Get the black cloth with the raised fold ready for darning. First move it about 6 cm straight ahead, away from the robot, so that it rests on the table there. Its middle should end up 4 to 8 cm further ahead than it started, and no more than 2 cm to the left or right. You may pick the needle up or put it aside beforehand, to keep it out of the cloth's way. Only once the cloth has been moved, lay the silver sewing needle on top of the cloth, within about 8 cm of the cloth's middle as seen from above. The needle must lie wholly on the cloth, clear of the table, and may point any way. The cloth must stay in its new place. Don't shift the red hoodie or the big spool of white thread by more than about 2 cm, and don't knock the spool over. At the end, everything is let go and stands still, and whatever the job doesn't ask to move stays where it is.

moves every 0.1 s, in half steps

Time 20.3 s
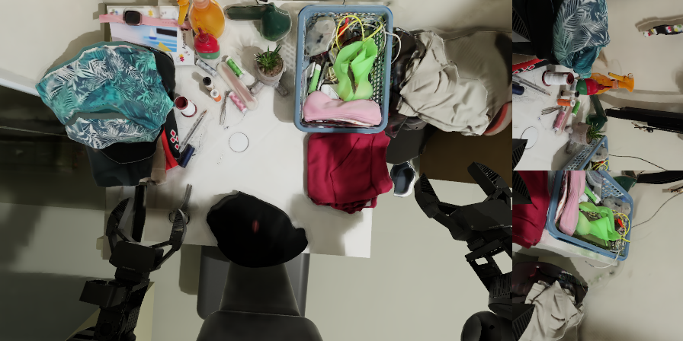C592 R586635248484558580598499520095e577623126 L446639231522530593597499478095e422586097

R474502480500486500500 L514512523488508501491
R449502458500472502500 L525524544476514504492
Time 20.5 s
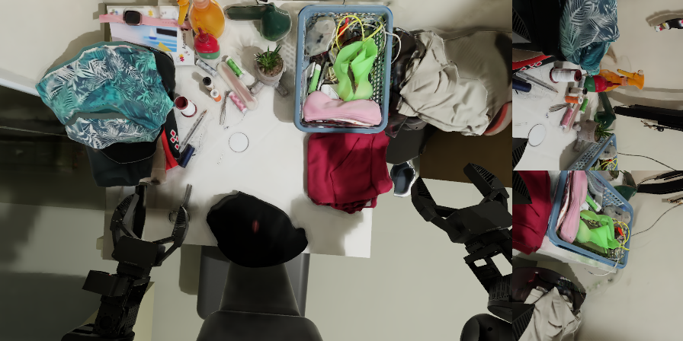C592 R582634246477557579596500528095e577621122 L447643233524538589597497475091e420590099

R425508431500460502500 L539520569471522508480e412598591
R408510416502450502500 L548530579463526509484e408638647
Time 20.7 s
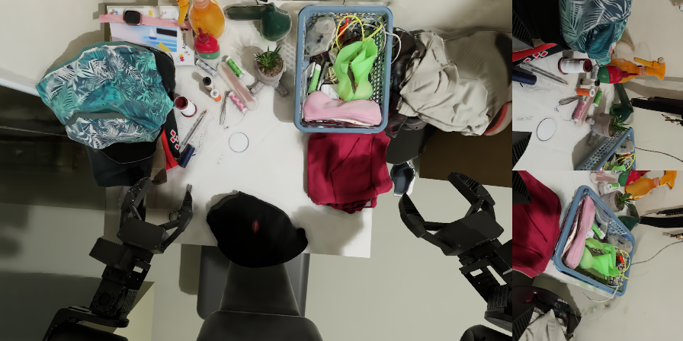C592 R573634239464555575590500544095e578615114 L452648239530550581595495468081e413600109

R401514409500448502500e522416412 L552530580461524517476e452662694
R403516411498448502500e531418432 L550532581459522521483e503666738
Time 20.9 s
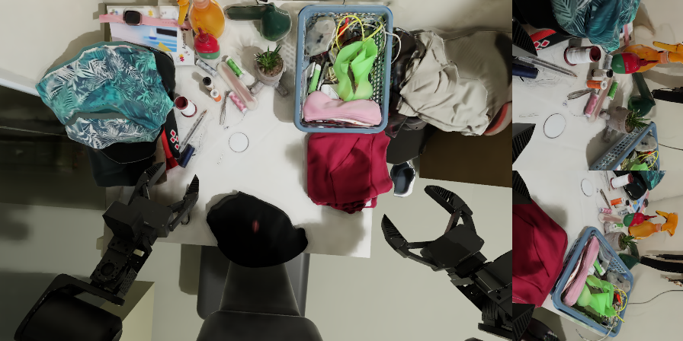C592 R562635230449554567580499560095e580607105 L456653245532562571593494463068e409614125

R403518411496448502500 L557536572456520525476e537642770
R399518413498448504500 L557540566452516530483e490574804
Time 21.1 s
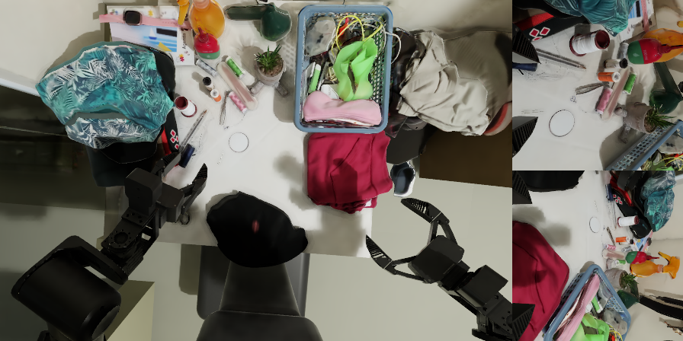C592 R552636221437554556566500575095e583601101 L461657249531573561591494460055e410625144

R396516415500446504500 L554538550452514532476e480520782
R396516417500446504500 L544554529443512540483e466478775
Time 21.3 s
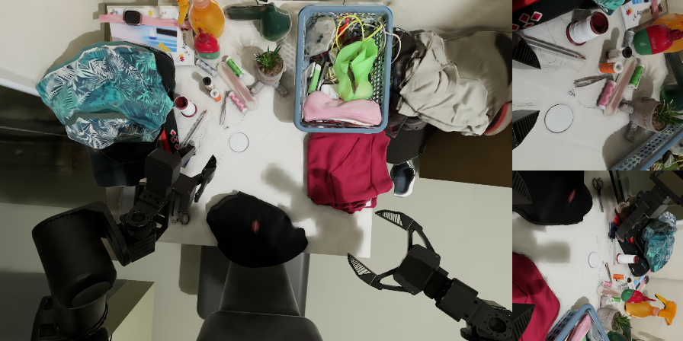C592 R541637212426553543550500587095e586597100 L466661251530579553591493459041e409627159

R392516422498446504500 L535552514433510545487e454442778
R390518424498446504500 L520552503426504551494e433390792
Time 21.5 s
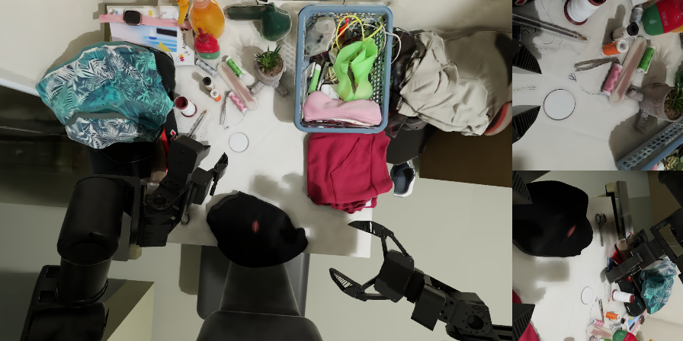C592 R530639204419552527532501595095e592596103 L474663252530585544589491456034e407626174

R393516436502450504500 L491552493420496556500e434356781
R400516445502454504500 L453558485416488564500e456342752
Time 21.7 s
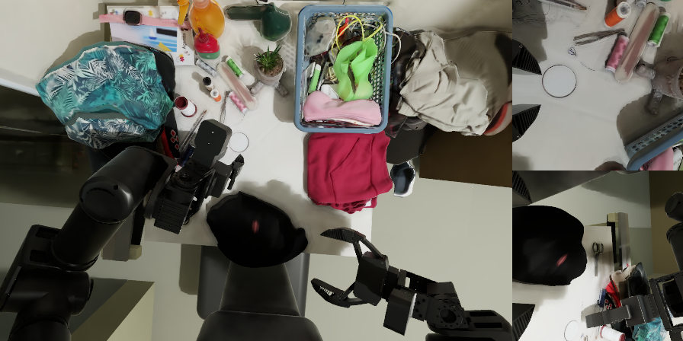C592 R519641198415551513515500599095e597597108 L481665250525593526588489454033e404618193

R421514464500464504500 L421552492432484561500e477360688
R440512478500474502500 L420536504451484550500e495392627
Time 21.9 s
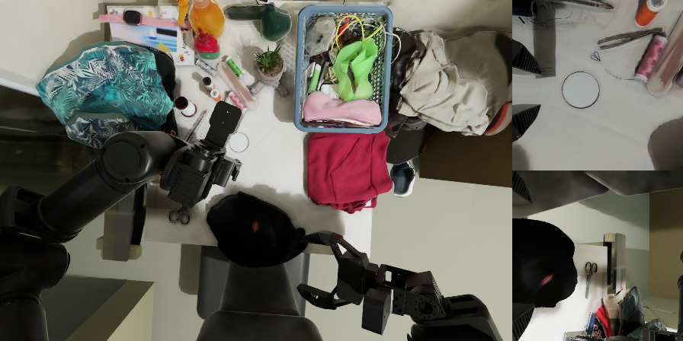C592 R512642194414550503503500600095e600600114 L475670248508600505592495460033e402607208

R469508490500486500500 L449514516480490528500e502444560
R490500497 L485502511497498508500
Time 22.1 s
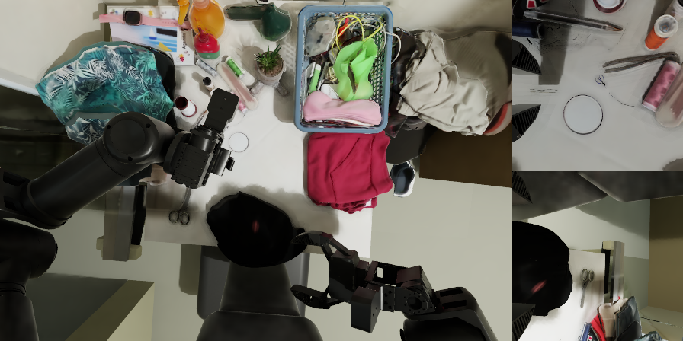C592 R509642194413550499499500600095e601602117 L471671250500600500593500463033e402602214

hold
hold
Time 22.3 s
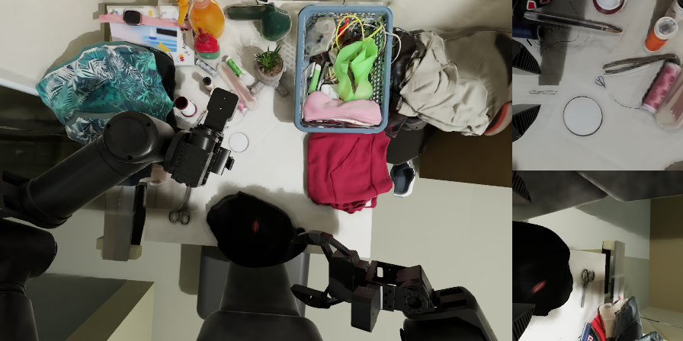C592 R509642194414550499499500600095e601602117 L471671250500600500593500463033e402602214

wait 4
L502506498500500500495
L502510496500500500495
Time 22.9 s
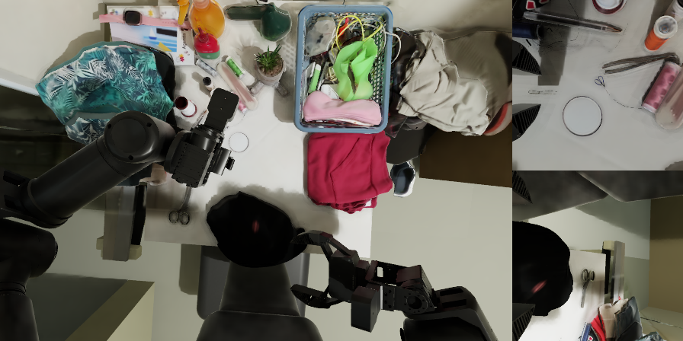C592 R509642194414550499499500600095e601602117 L471671250500600500593500463030e402602214

L504514494
L504516494e491478513
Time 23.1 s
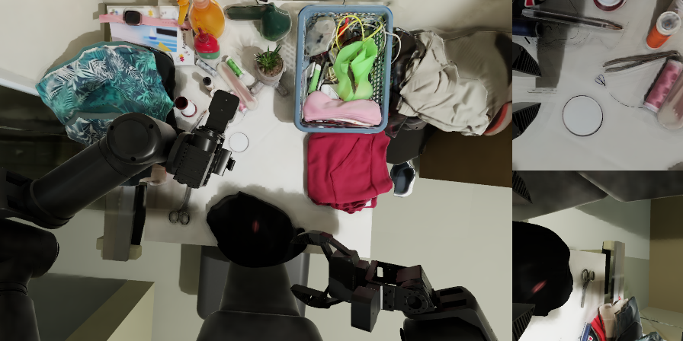C592 R509642194414550499499500600095e601602117 L472673249500600500593500463028e402601214

L504516494e489470517
L494510500
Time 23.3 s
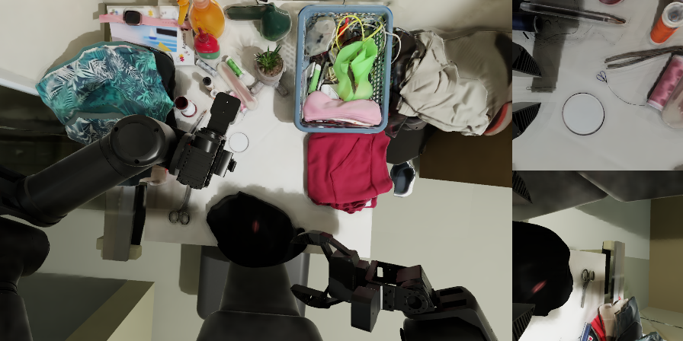C592 R509642194414550499499500600095e601602117 L472674248500600500593500463028e401599216

L500512498
L502514498
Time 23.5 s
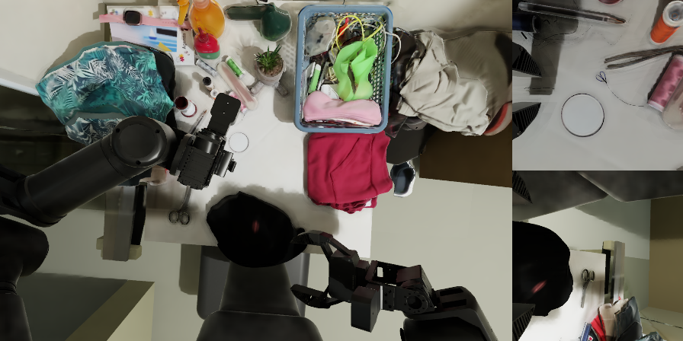C592 R509642194414550499499500600095e601602117 L472675249500600500593500462028e401599216

L502514496e495480512
L500512496e493474515
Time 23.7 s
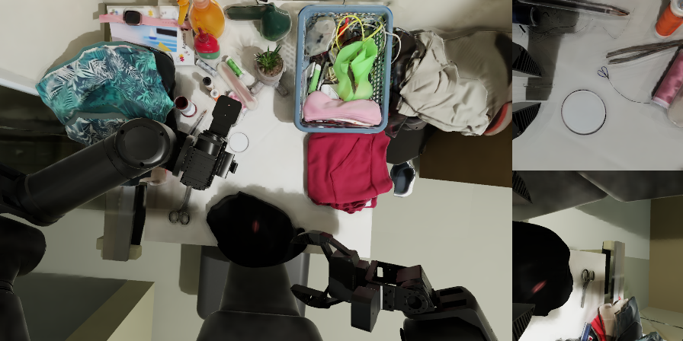C592 R509642194414550499499500600095e601602117 L472677248500600499593499463028e401597217

L494508504
L498508502
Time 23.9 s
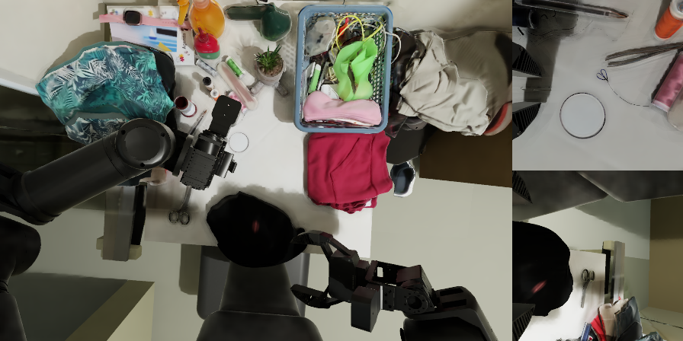C592 R509642194414550499499500600095e601602117 L472678248500600500593500463028e401596218

L500510500
L502510500e499488508
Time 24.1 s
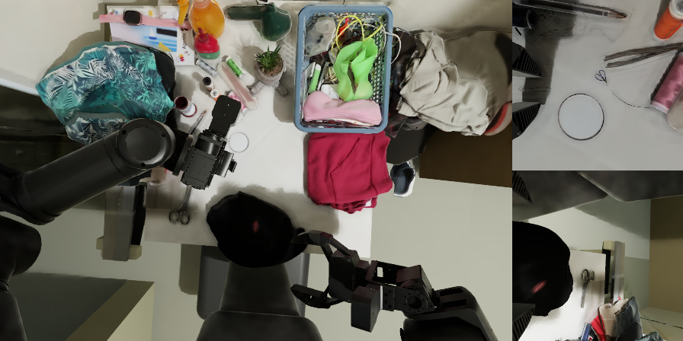C592 R509642194414550499499500600095e601602117 L472678248500600500593500463028e401596218

L502512498e499486510
L500500500
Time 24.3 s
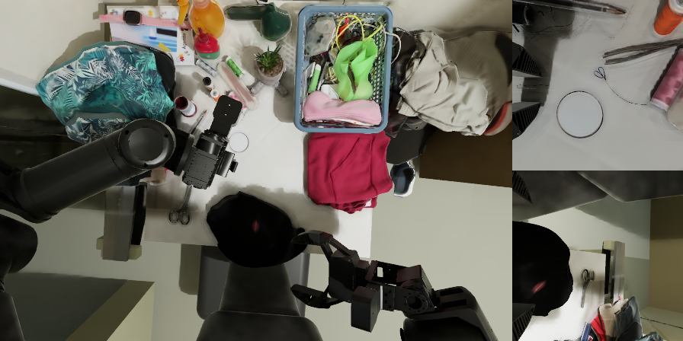C592 R509642194414550499499500600095e601602117 L473679248500600500593500462028e401594219

L500500500
hold
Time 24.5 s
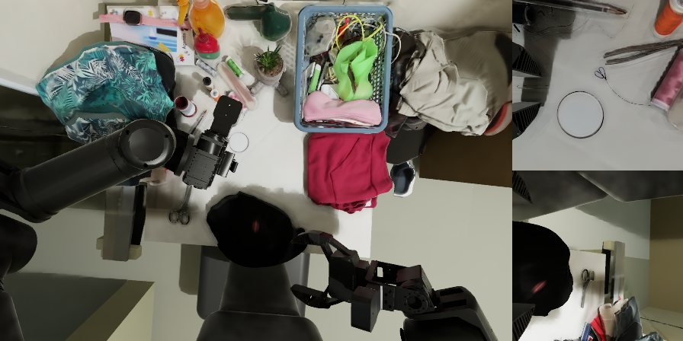C592 R509642194414550499499500600095e601602117 L472679248500600500593500463028e401594219

hold
L500500500500500500472
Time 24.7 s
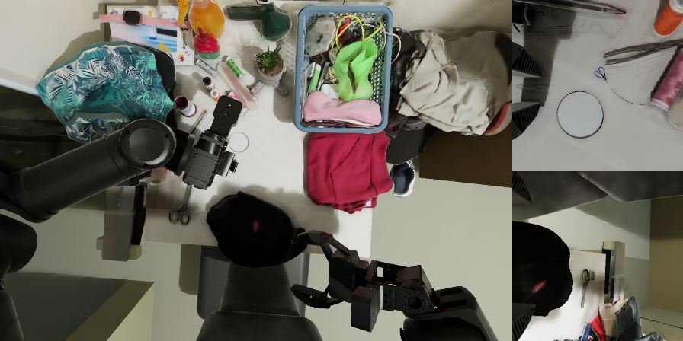C592 R509642194414550499499500600095e601602117 L473678248500600500593500463024e401594219

L500500500500500500472
L500502500500500500481
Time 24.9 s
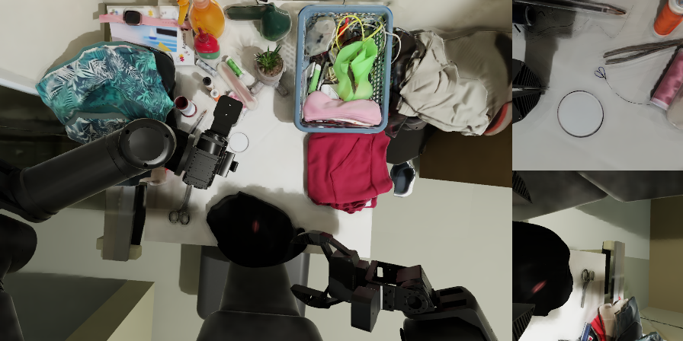C592 R509642194414550499499500600095e601602117 L473678248500600500593500462001e401594219

L500500500
hold
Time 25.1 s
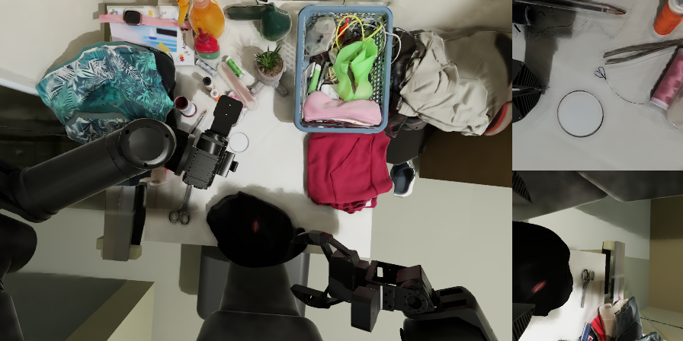C592 R509642194414550499499500600095e601602117 L473678248500600500593500462001e401594219

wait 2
L498454500
L498406500
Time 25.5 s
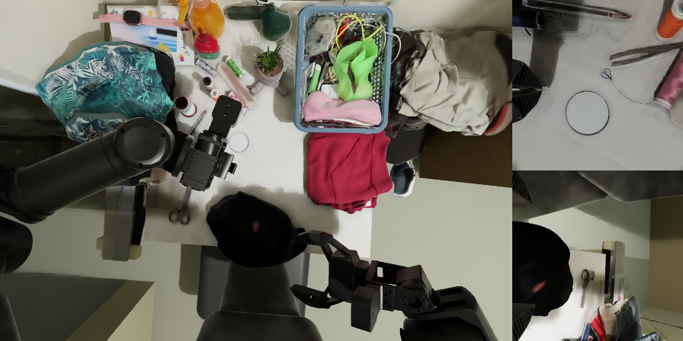C592 R509642194414550499499500600095e601602117 L472672247499600498593500463001e400592220

L505382510
L505382508
